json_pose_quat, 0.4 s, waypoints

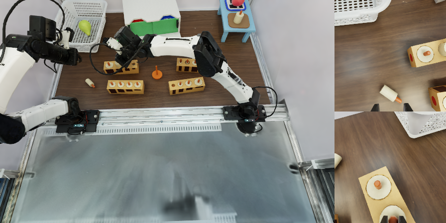R 275 209 94, 30 69 -66, 91 -41 0, 9. L 216 365 171, 52 -9 -85, -17 -99 0, 23. Camera -291 -23 746, 39 -1 -92, -3 -100 0
{"right": {"position": [0.275, 0.209, 0.094], "rotation": [0.225, -0.764, -0.497, -0.345], "gripper": 0.009}, "left": {"position": [0.216, 0.365, 0.171], "rotation": [0.023, 0.958, -0.082, 0.273], "gripper": 0.023}}

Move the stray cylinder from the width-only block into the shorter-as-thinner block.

{"right": {"position": [0.275, 0.210, 0.080], "rotation": [0.225, -0.765, -0.496, -0.344], "gripper": 0.000}, "left": {"gripper": 0.024}}
